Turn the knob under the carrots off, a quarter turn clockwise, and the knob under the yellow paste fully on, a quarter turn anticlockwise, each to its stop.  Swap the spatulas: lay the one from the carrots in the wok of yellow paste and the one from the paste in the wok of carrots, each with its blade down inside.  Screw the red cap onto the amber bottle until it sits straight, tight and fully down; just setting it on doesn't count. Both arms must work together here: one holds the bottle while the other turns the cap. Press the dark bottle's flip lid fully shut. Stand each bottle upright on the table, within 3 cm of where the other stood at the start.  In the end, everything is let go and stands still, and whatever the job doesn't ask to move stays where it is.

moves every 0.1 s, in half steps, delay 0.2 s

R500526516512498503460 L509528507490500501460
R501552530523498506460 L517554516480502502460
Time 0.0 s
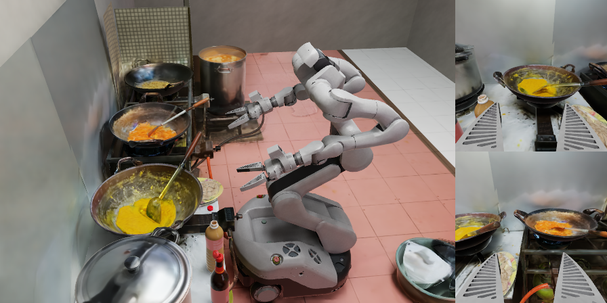C535 R498770707408538490490501599119e660716705 L511767580407535490491503600119e672714593

R499556534525498509466 L520564520480502502460
R497554532523496508490 L520564520479502504480
R496556536525496509495 L520566520478502504489
R497554534525498511500 L518562520480504502500
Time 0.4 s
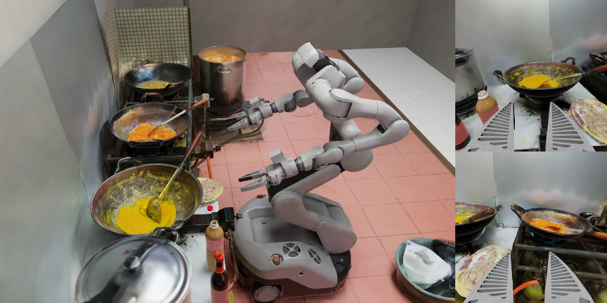C535 R499780713407536494489486598067e659719707 L514777582406532486491516598061e672715592

R497554534525498511500 L518560520479504504500
R496556536527496509500 L518562520478502504500
R495552534525496509500 L518560520479502504500
R495552534525496511500 L516560520479502504500
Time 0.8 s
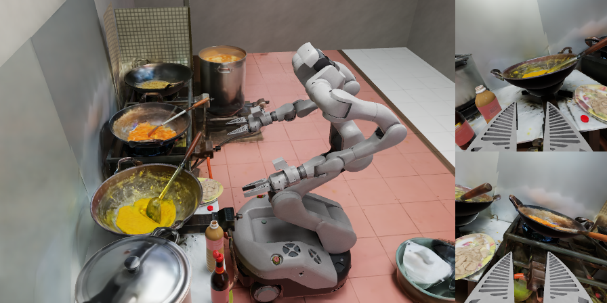C535 R499792720405531499488468594065e655725709 L518790586405528483492531595055e670719592

R494556536527496511500 L516564522478502504500
R495552534525498509500 L514560520479502504500
R495552534523498508500 L516560520479502504500
R494554536525496511500 L516562522478502504500
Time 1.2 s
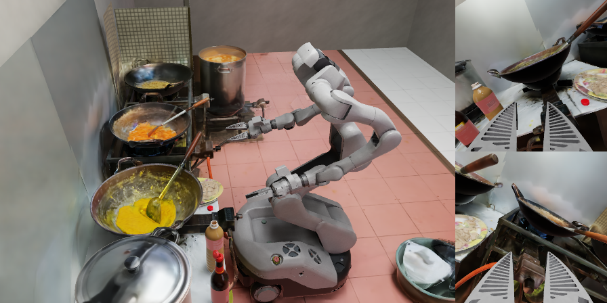C535 R499804728403525502489450586065e650733712 L523803589405522480492546588055e666727592

R495552534525496509500 L514560522479502504500
R493552533525496509500 L510558519481502504500
R492556535527496511500 L510560519481502504500
R493554533525496511500 L508556519482502502500
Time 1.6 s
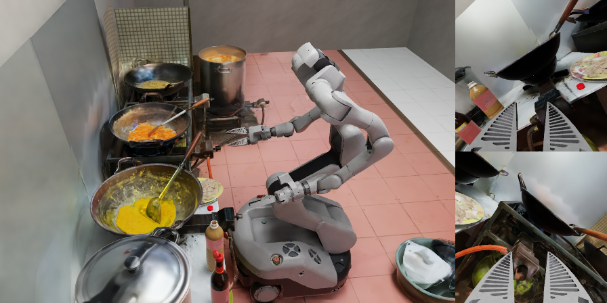C535 R499815735402519504490435575065e642742715 L526815593404517478492559580055e660735592

R485552533523498508500 L494554518484502502500
R479556530523498508500 L485556513486502503500
R480542518516496506500 L485542509490502503500
R463528506508498503500 L474526503494502501500
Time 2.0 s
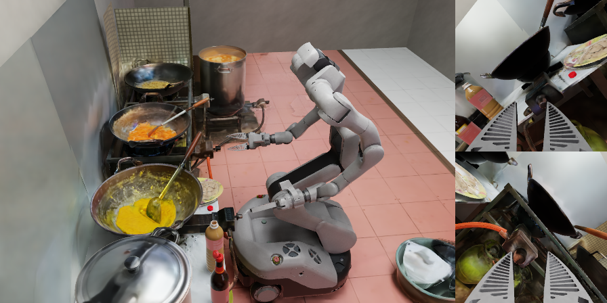C535 R499827742401513506494422562065e631751719 L528827596404512477491569572055e652744592

R456520498 L466518503e473522513
R456516498504498502500 L466514501e476518516
R464514498 L472512503
R470510497 L479508504
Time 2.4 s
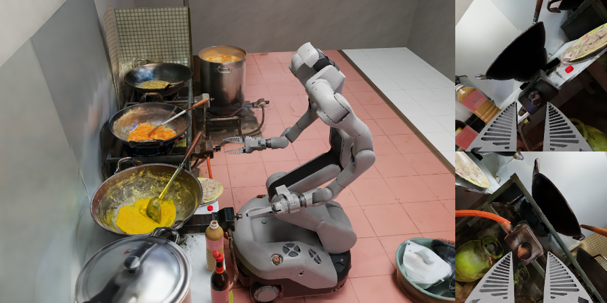C535 R493834744401511505494418557065e621757720 L523833596403511477492572569055e644750593

R474504495 L482504502
R479500494 L484504500
R482500494 L486504499
R484502494 L488504499
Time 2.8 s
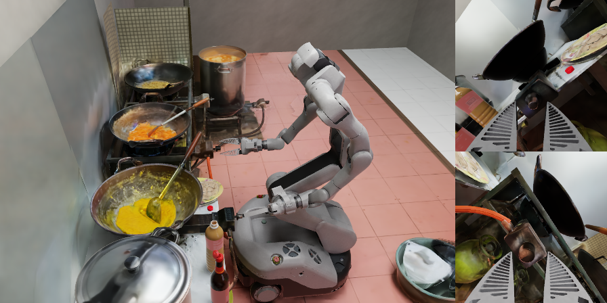C535 R487836744401510505495418557065e615759720 L519834596403510477491571569055e642752594

R486502495 L490504499
R486502495 L490504497
R486504497 L490504497
R488504497 L492504495e495504512
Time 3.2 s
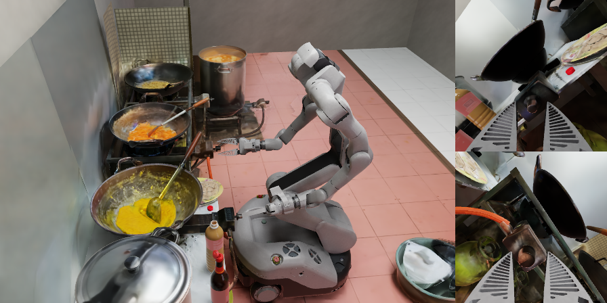C535 R485835743401510505495418557065e613760720 L517834596403510478492571569055e640753594

R494502497 L496504496e497502512
R496502498 L497500506
L500500504
hold
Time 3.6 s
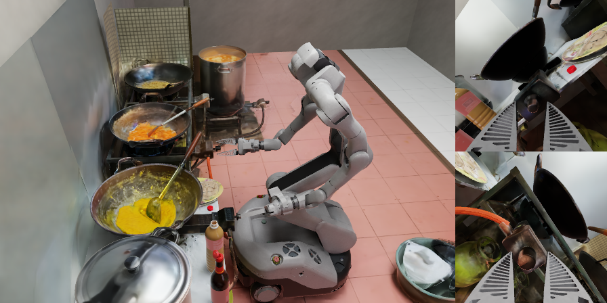C535 R483836743401510505495418557065e612760720 L516835595403511477491572569055e640753595

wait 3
R500500500500500500495 L500500502498500500495
R500500500500500500495 L500500500498500500495
R500500500500500500490 L500502498500500500490
R500500500500500500490 L500502498500500500490
R500500500500500500490 L500500498500500500490
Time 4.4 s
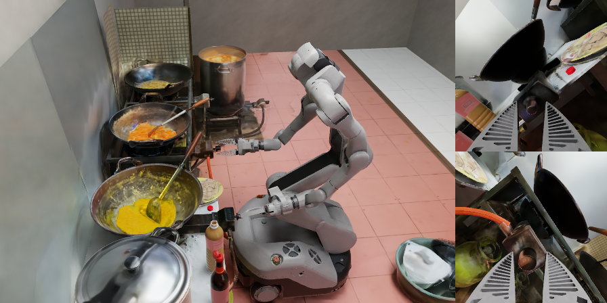C535 R483836743401510505495418556058e612760720 L516834596403510478492572569048e640753595

R500500500500500500490 L500498498500498500490
R500500500500500500490 L500498498500498500490
R500500502500500502490 L500500498500500500490
R500496504500502502490 L500502498500500500490
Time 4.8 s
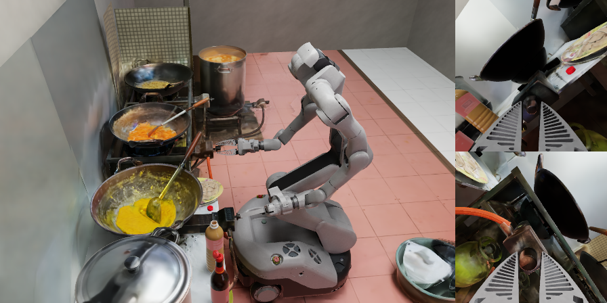C535 R483836743401510504494418556041e612760720 L515834596403510477492572569031e640754595

R500494504500502502490 L500500498500500500490
R500496504500502502495 L500500498500500500495
R500496504500500502495 L500500498500500500495
R500496504484500500495 L500500498516500502495
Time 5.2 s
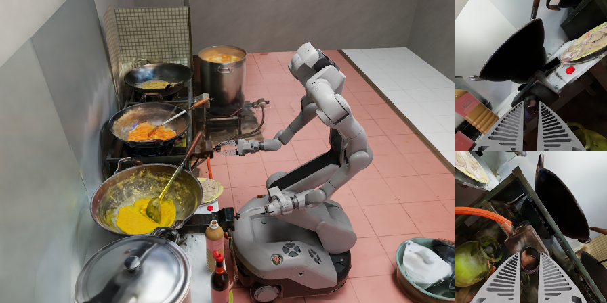C535 R483837742401510505494418556036e612761720 L515835596403511478492572569025e640753595

R500496504468500497505 L500500498534500503505
R500496502460500496500 L500500500540500504500
R500496502460500496500 L500500500540500504500
R500496502460500498500 L500500500540500504500
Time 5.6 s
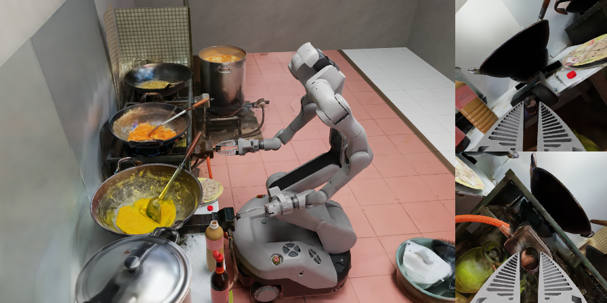C535 R483837742401512503493427568036e611761720 L515835596403513479490560580025e640753594

R500496502460500498500 L500502500538502504500
R500496504460502498500 L500502500538502504500
R500496504460502496500 L500502502540500504500
R500496504460500496500 L500502502540500504500
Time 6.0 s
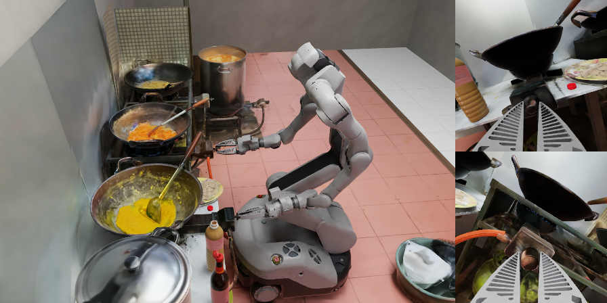C535 R483837742401516499491451587036e611761721 L515835596403515483489534594025e640753592

R500496504460500498500 L500502502538502504500
R500496504462502498500 L500502502538502504500
R500496504462502496500 L500502502538502504500
R500498504460500496500 L500502504538502504500
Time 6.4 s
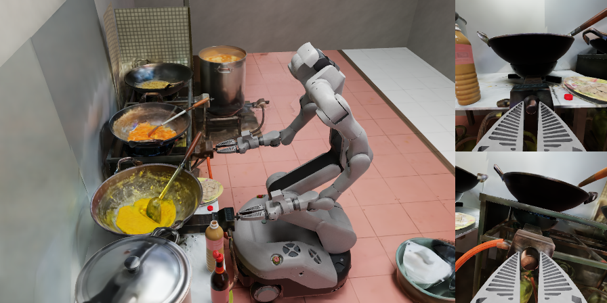C535 R483838742402518494490479597036e611761721 L516835596402517487488504599025e639754590

R500498504460500498500 L500502504538502504500
R500498504460502498500 L500502504538502504500
R500498504460502496500 L500502504538502504500
R500498504460500496500 L499502506538502504500
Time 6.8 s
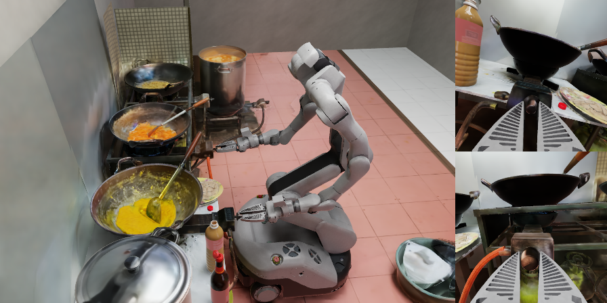C535 R483838741402518488490508599036e611760722 L516835596402516492488475596025e638754587

R500498504460500496500 L499502506538502504500
R500498504460500496500 L499502506540502504500
R500498502460500496500 L499502506540502504500
R500498502462502496500 L499502508540502504500
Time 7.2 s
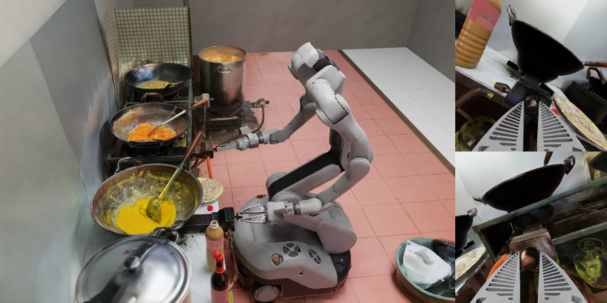C535 R484838741403517483491537592036e611760723 L516835596401515496489448585025e637754584

R500498504460502496500 L499502508540502504500
R498498502460500496500 L499502508540504504500
R498498502460500496500 L499500508540504504500
R498500502476500498500 L497500508522502502500
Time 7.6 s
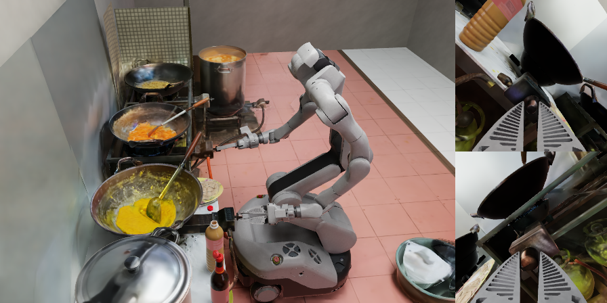C535 R484838741403514480493562578036e610760724 L516835596401512500491426566024e637754583

R498500500492500499500 L495500508506502501500
L495500508502502500505
L495500508
L495500506
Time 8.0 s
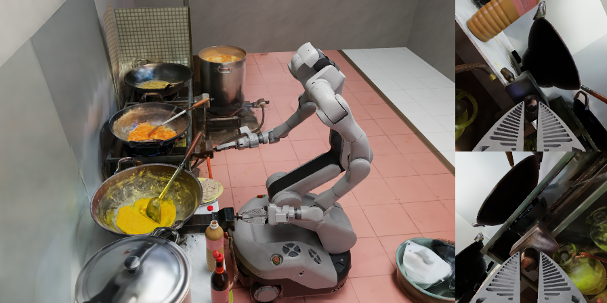C535 R484837741403513478494572569035e609761725 L516835596401510502493417556023e637754582

L495500506
L495500508
L495500508
L495500506
L495500506
L495500508
L495500508
L495500506
R498500500498500500523 L495500506500502500535
R498500500498500500523 L495500508500502500535
R500502500500500500514 L497496506500502500521
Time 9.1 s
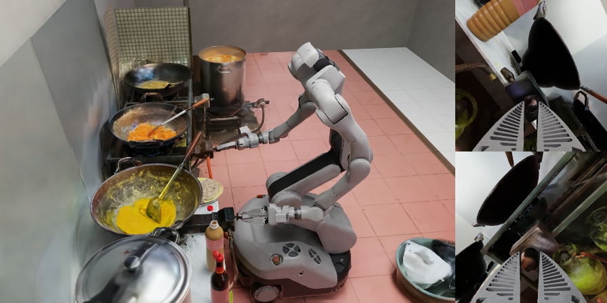C535 R484837741403513478494572569040e608761725 L516835596401511503493417556030e637754582

L497496506
L501498506
L502500504
hold
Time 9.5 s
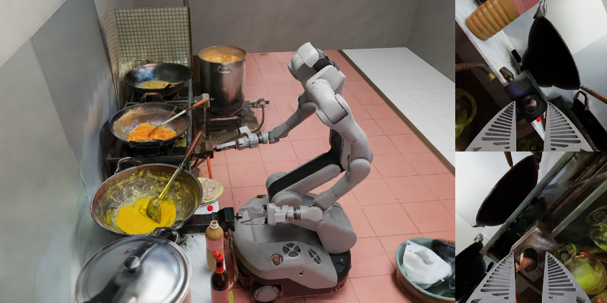C535 R483838741403513478494572569057e608761725 L515835597401511503493417555057e637754582

R526484503508498501500 L512490505502500500500
R550468507514498499500 L525482509504500498500
R554478507515498495500 L523486506
R536486504517496496500 L525484507504500498500
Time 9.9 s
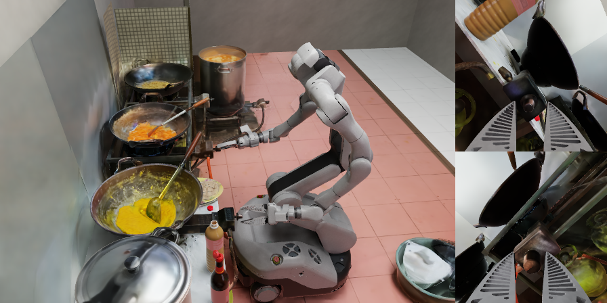C535 R485834742403512478493570571057e611760725 L517834597401511503493417555057e638753582

R518486504521494496500 L529478511506500499500
R508480505527494495500 L513472513513500495500
R506478505529494495500 L495470514517500492500
R506474505531494495500 L484464517517500494500
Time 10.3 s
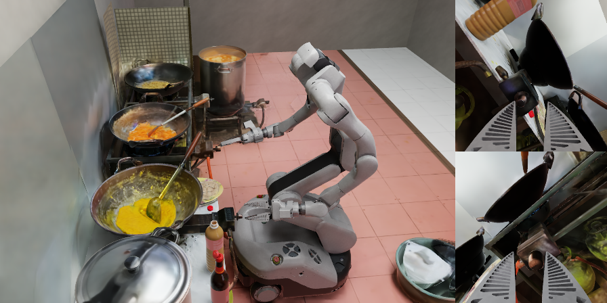C535 R490830743404517478493561579057e622754728 L521829600401512504492415552057e644749581

R503474506535494495500 L484462518517500494500
R504472504535494495500 L482462518519500494500
R504472504533494495500 L480462520519500494500
R504472504535494495500 L478462520519500492500
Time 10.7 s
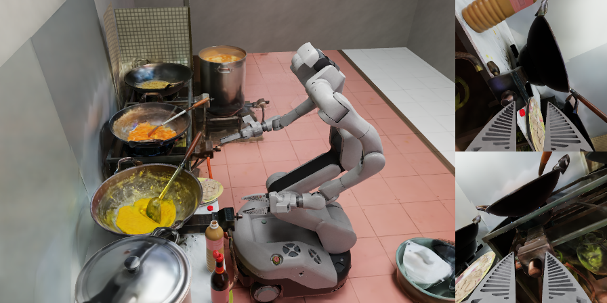C535 R490825744405525479491542590057e629748733 L517822603401516506488410541057e649744579

R504474504535492495500 L476460520519500492500
R504476502533492493500 L476460522519500494500
R502478504533494493500 L474462519519500494500
R502478502533494493500 L472462521519500494500
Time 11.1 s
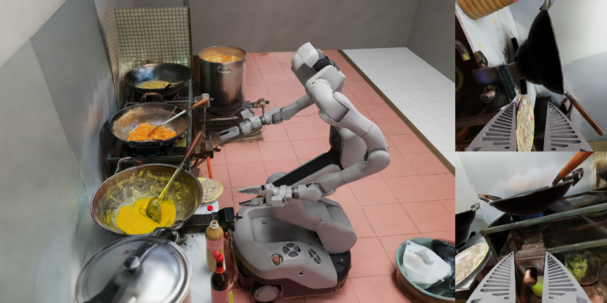C535 R489818746407532483488519597057e635741739 L513814608402520509483406529057e652740577

R502478504533494493500 L470462521517500494500
R500478504533494493500 L468462523517500494500
R499480506533494493500 L465462525517500496500
R497480506531492493500 L463464524517500496500
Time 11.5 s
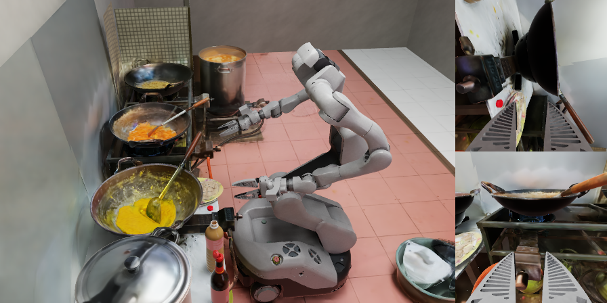C535 R487812748408538488485496599057e638734744 L507807612404524511478404518057e653739576

R497480506531494495500 L463464526517500496500
R495480508531494495500 L461466526517500496500
R493480509531494495500 L461468524514500497500
R491478511533494495500 L459468526514500497500
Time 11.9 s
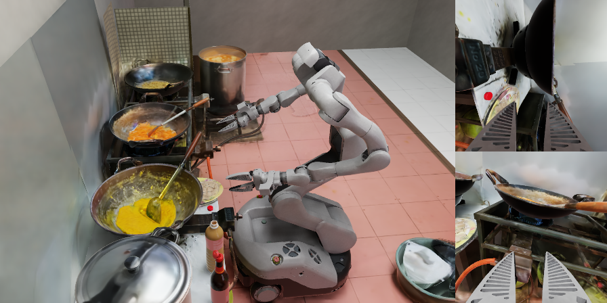C535 R486806750410543493481475595057e639729749 L500801617405526514474404507057e652741577

R491476511533494493500 L459468528515500495500
R486472515537494494500 L457468528514500497500
R482470516541492494500 L455468528512500497500
R476470520539492494500 L453470527512500497500
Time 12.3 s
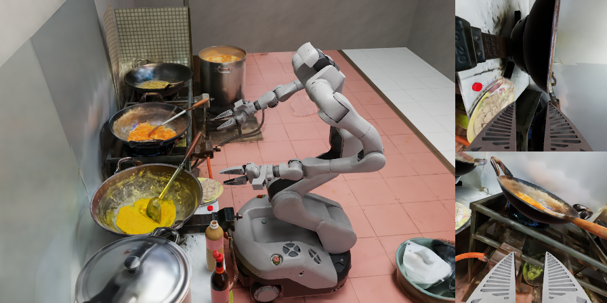C535 R483800753411547500477455586057e637725754 L493796623406528517471404498057e649745579

R474470521539494494500 L453468527512500497500
R472470523539494494500 L453470529512500497500
R466466523539494496500 L451468531512500499500
R461464524536494498500 L449470531512498499500
